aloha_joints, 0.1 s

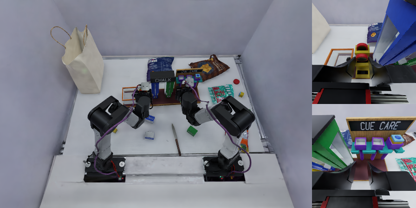R joints 36 105 36 59 33 5, 408 -111 111, 99 5 -15, 5 -100 0, 36. L joints -40 110 37 63 -43 -7, 403 114 88, 99 6 -15, 6 -100 -1, 40. Camera -171 40 954, 49 0 -87, -1 -100 0
[-0.697, 1.927, 0.639, 1.095, -0.743, -0.123, 0.49, 0.634, 1.829, 0.633, 1.036, 0.582, 0.086, 0.45]

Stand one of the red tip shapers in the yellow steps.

[-0.702, 1.957, 0.629, 1.136, -0.745, -0.124, 0.33, 0.634, 1.829, 0.633, 1.036, 0.582, 0.086, 0.45]
